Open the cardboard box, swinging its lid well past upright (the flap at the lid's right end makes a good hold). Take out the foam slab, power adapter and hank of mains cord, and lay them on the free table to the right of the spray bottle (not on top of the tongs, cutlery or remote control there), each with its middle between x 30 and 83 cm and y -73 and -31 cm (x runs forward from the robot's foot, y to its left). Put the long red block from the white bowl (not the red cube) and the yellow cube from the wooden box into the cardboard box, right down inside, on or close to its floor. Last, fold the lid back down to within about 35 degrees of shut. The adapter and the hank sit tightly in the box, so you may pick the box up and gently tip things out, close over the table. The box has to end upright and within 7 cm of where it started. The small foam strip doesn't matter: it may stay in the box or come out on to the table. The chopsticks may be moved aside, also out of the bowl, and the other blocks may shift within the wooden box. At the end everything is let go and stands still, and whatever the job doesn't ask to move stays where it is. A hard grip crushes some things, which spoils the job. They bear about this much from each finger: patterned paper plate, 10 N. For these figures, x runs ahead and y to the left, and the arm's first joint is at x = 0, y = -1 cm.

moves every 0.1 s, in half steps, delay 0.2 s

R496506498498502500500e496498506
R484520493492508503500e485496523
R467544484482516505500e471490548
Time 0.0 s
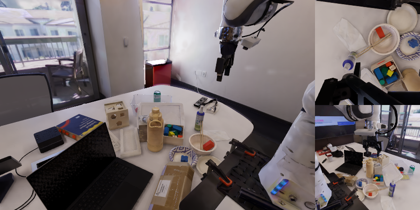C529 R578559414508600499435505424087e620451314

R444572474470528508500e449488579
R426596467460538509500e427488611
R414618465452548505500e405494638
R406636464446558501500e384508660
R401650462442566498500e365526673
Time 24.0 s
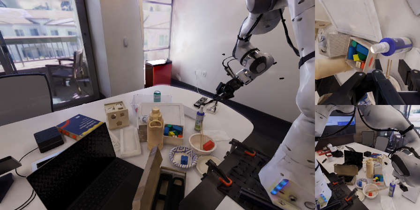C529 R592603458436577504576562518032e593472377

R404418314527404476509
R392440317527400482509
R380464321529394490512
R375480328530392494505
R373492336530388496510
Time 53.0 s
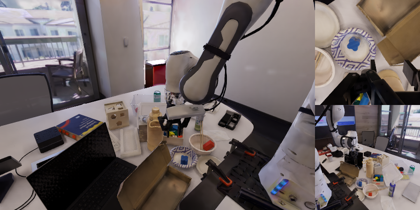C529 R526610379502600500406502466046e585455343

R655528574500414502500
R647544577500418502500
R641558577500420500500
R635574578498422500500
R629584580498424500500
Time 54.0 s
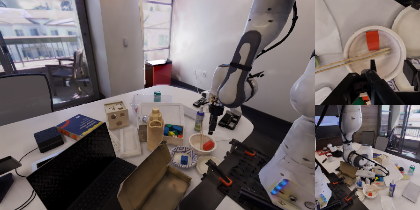C529 R575629407501600501470502405046e594463366

R495544508498486500500
R495518510500492502500
R499502510502494502500
R501496508
R502496504
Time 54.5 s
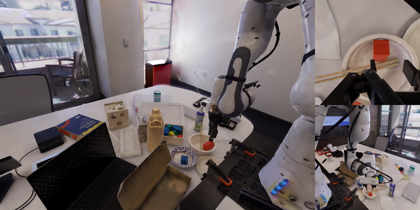C529 R577640409501600500478500402046e590473378

R502498504
R504498502
R504498502
hold
hold
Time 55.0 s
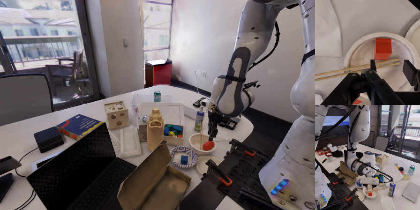C529 R577640409501600501481501402046e590473378

hold
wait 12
R500518500
R502538500
R502560502
R504580504
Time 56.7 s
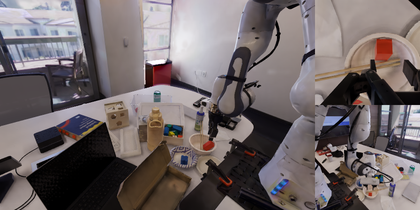C529 R577640410500600501481501402046e590475379

R505584510
R505584514
R503564516
R503544516
R501528516
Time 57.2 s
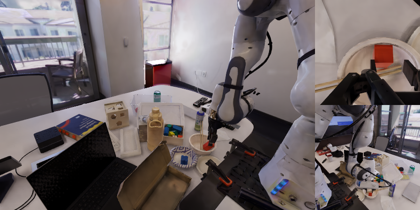C529 R578650408499600500481499402046e588482385

R501518516
R503514514502500496460
R503514512502500496460
R503514508502500496460
R502512504500500496468
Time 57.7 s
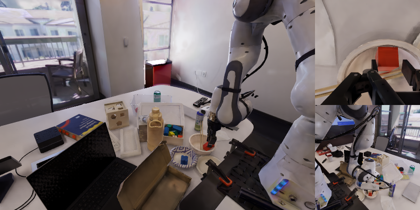C529 R578652410499600500482500402032e586485387

R502512504500502498471
R502512504500502498471
R502512504500502500471
R502512504
R502512504
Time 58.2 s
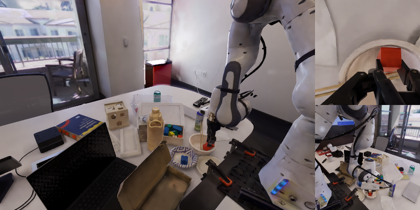C529 R578652410500600501482501402029e585484386

R502512504
R502512504
R502512504
R502512504
R502512502
R502512502
R502512502
R502512502
R502512502
R502512502
R504482502
R508454501498500500490
R503416492498494502490
R499380478496486502490
R468374438494470504490
R444380405494456506490
R418404375492444506490
R405426360492436506490
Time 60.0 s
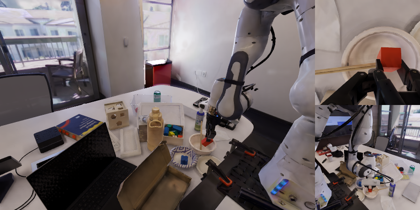C529 R571640407496600500492500400029e590475379

R401442356492434506490
R403452362495434508490
R405464366496436506490
R408472370498438506490
R406482370498440506490
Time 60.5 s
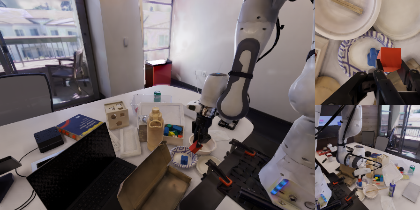C529 R550631384489599493527497404029e589467370

R399490368498442506490
R397502366499446508490
R395512366499450508490
R389526369497454510490
R388536371497458508490
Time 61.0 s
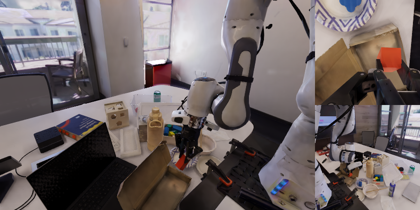C529 R528630355488598487563497422029e575468362

R399562388497464508490
R408586404496470506490
R434606434498480504490
R453616457498486502490
R471610478498492502490
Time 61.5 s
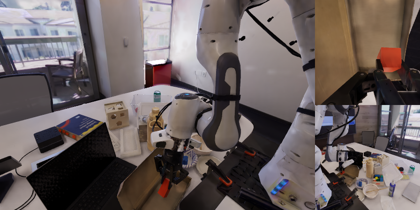C529 R510639332487597482580499440029e556477355

R479600491498494502490
R486568501500496504516
R488538505500496504516
R490514505500496504516
R488504505500498502508
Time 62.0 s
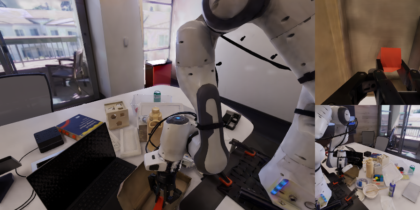C529 R507655328487597480581499442037e542492352

R492498505
R494498504
hold
hold
hold
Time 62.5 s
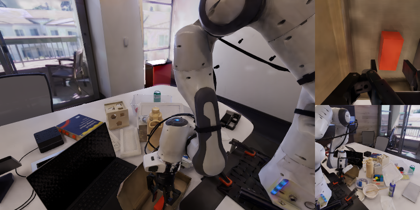C529 R506656329487597481582500442045e541493352

hold
hold
hold
hold
hold
